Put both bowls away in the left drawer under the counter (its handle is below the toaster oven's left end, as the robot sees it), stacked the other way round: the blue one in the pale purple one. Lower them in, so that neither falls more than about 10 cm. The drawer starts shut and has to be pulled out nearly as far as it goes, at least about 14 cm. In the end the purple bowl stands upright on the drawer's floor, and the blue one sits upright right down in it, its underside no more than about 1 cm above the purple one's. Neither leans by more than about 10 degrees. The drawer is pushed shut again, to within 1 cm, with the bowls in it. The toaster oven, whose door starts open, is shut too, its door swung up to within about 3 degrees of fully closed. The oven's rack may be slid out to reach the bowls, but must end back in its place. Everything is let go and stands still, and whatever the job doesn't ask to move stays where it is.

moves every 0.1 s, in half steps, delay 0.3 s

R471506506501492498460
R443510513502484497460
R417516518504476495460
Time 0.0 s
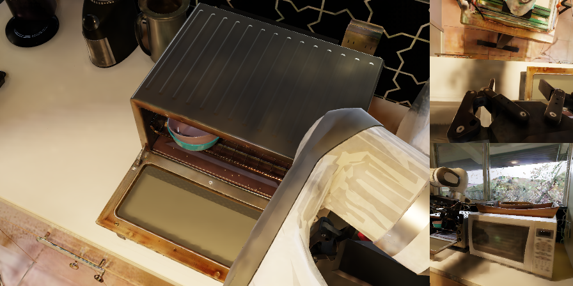C557 R544669294476595482409485540088e483582218

R425510517504480495460
R422510514505478494466
R420510513508478493476
R411514516508476493486
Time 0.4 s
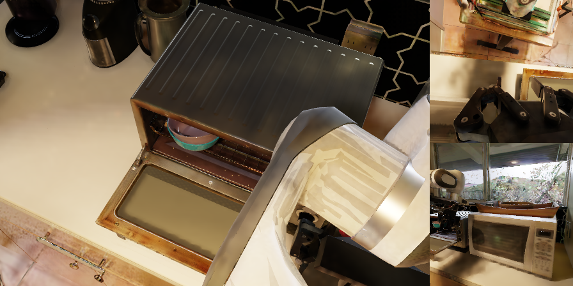C557 R538670296478595479407486534059e482582217

R427510511506480495500
R423512513506480495500
R419512515506480495500
R410514517508476493500
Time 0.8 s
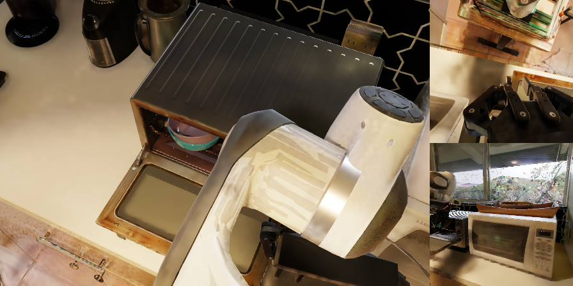C557 R526672299482596478403487523029e479582214

R424510515506482495500
R419512515508482496500
R416512515508482496500
R406514519508478496500
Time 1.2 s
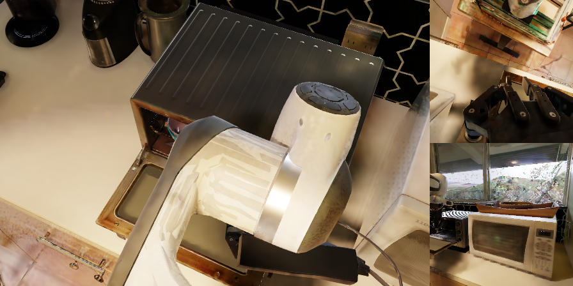C557 R516675301487596476401490511029e476583210

R421510516507484498500
R418512516507484498500
R415512517507482498500
R406514519507480498500
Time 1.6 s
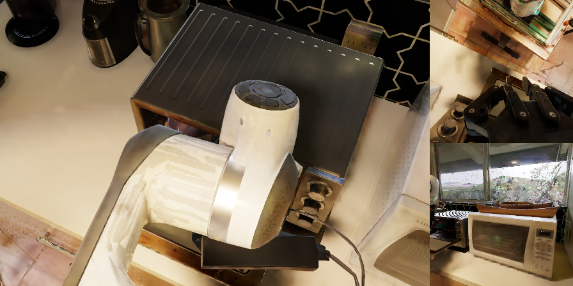C557 R505677304493597477400492499029e475583208

R421512516507484498500
R418512516507484498500
R415512517507482498500
R406514519507480498500
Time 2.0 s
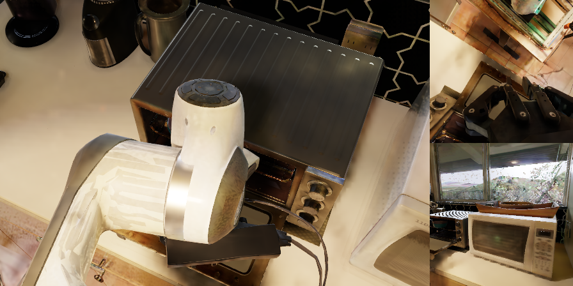C557 R493679306497597477401494488029e474583207

R421512516506484499500
R418516516504484498500
R416520519504482498500
R405524524504480498500
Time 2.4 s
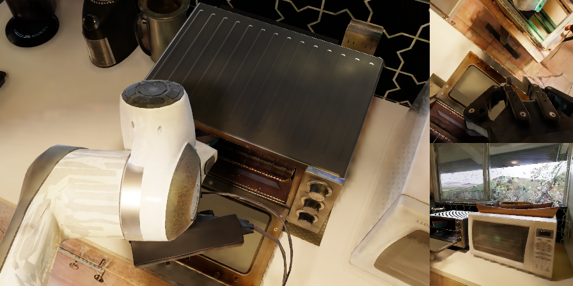C557 R482680309502598479403497477029e474583207

R420520520503486500500
R417522521503484500500
R416524525503482500500
R407528528503480500500
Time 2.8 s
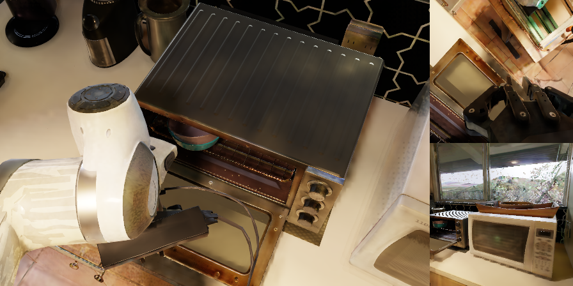C557 R471683311507598481406500466029e473583208

R422522524501484498500
R420524527502484497500
R418526529504482495500
R412530534506478492500
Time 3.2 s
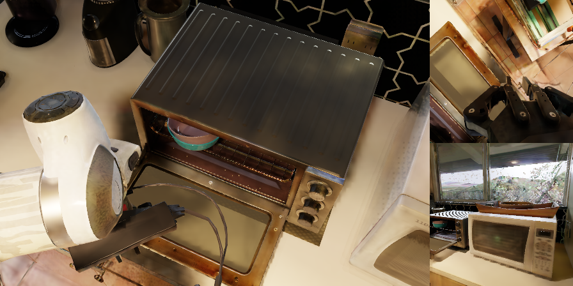C557 R460687313510598483410502457029e473583211

R428524529504482491500
R428530529504482491500
R426534532506480489500
R418540533507478488500
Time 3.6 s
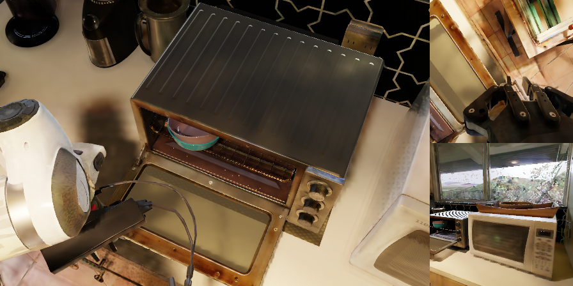C557 R449691315514598486415505448029e472583216

R430532527506482489500
R427536528506482489500
R424540531506480489500
R418548533508478489500
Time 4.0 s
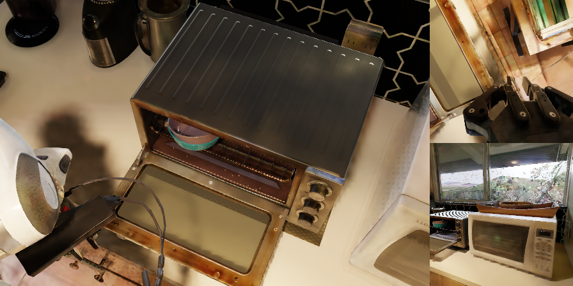C557 R440696317521597491422511439029e471583223

R430540527506484492500
R425544527506482492500
R424546528506482489500
R416550532507478488500
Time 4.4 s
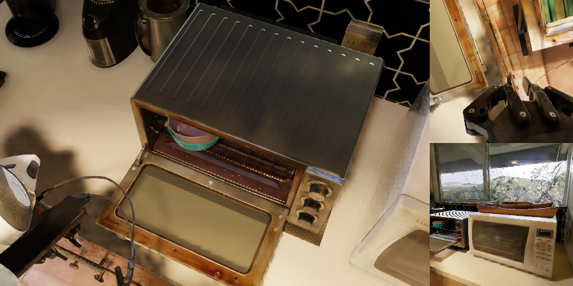C557 R431702320527596497430518431029e470584232

R426542525506484492500
R425550527506484492500
R428554529504482491500
R423562533507478488500
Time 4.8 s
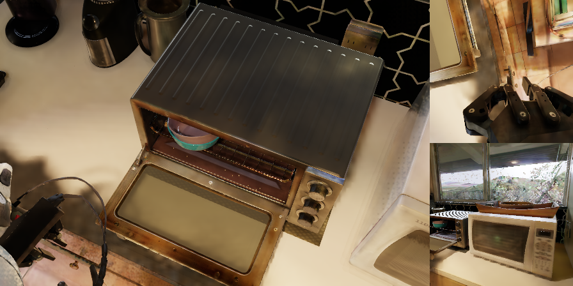C557 R422708322533594503439524424029e469586242

R434552525504482491500
R445562524510488487500
R458570526516492485500
R464576528522494481500
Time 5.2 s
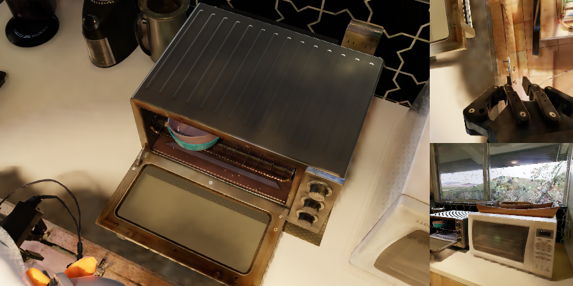C557 R413716325537593510449529419029e466590253

R470564523518496483500
R476560522516498485500
R484548525515498486500
R491542526515500486500
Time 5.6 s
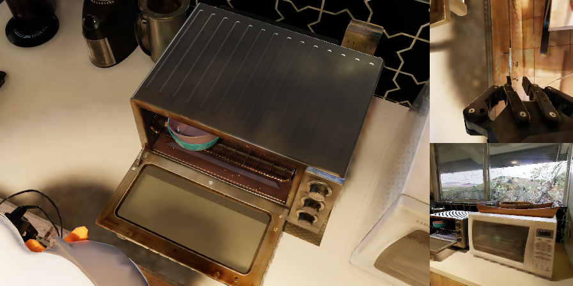C557 R407726326541589519456537418029e462596262

R492536524514500488500
R492528521513500490500
R493522520511500488500
R494516518510500490500
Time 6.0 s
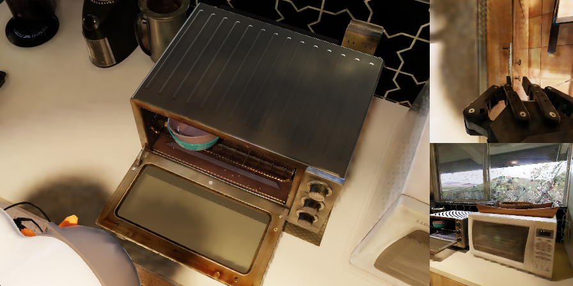C557 R405735328544586525460544420029e458602268

R494514518510500490500
R494514518512500491500
R494514518512500491500
R494510515509500492500
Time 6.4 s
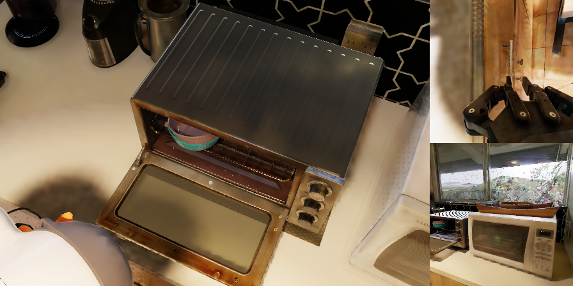C557 R404739329546584528462547420029e455605270

R495504514508502493500
R496498515508502493500
R496494515508502493500
R498494513506502495500
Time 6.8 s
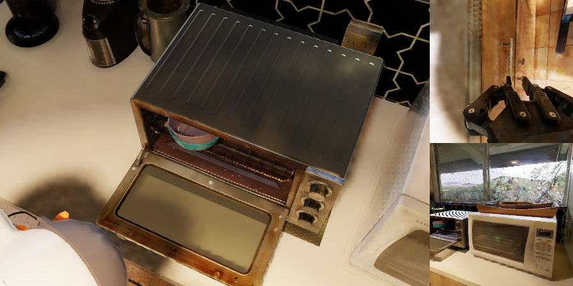C557 R404742329547583530463549421029e453606272

R498494513506502495500
R497496510505502496500
R498498506
hold
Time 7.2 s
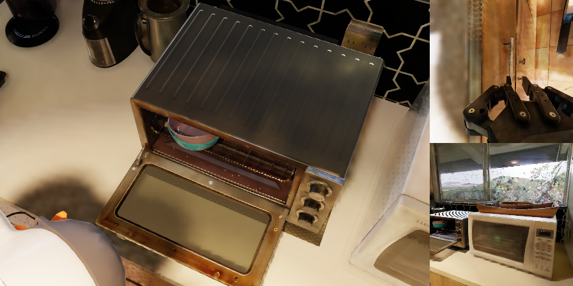C557 R404742330548582531463551422029e453607272

hold
hold
hold
hold
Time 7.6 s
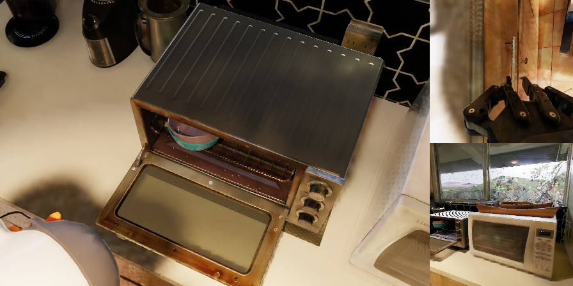C557 R403741331550581532464553423029e451608272

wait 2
R514526508
R525552516
R525554516
R525566516
R518564516
R514560518498498506500
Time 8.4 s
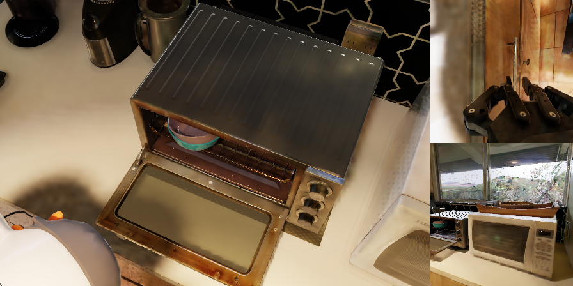C557 R406744332551580533464554424029e451609273

R508548513498498506500
R504542511498498506500
R503536510497498508500
R501532508497498508500
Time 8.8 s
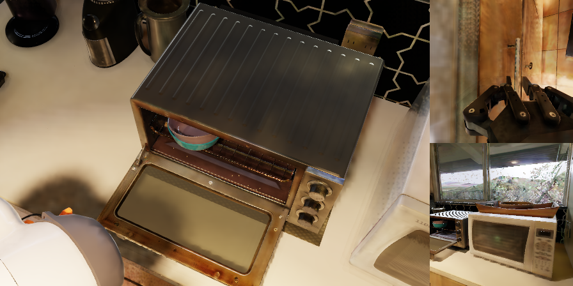C557 R411752335552579533465555424029e451613276

R501528508497498508500
R501526508498500509500
R500526507498500509500
R500526507498500509500
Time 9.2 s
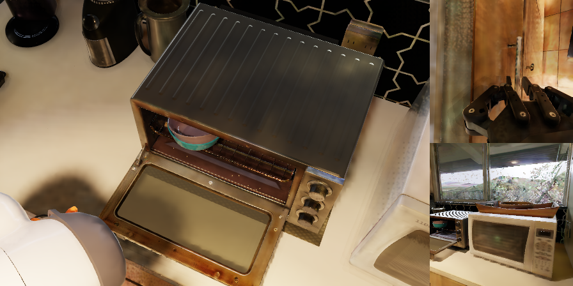C557 R413756336552579533466555423029e450615278

R501526506497500508500
R498520503497500508500
R495516504497500508500
R495512504497500508500
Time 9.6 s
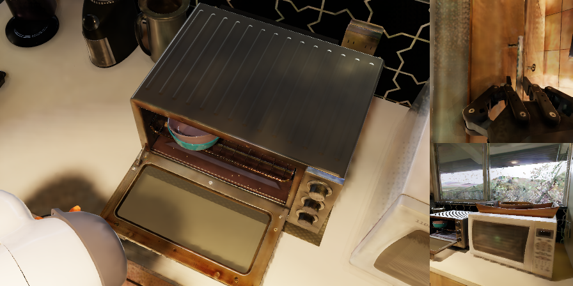C557 R414758337552579533466555424029e450616279

R495510504497500508500
R495508504498500506500
R495508504498500506500
R495508504498500506500
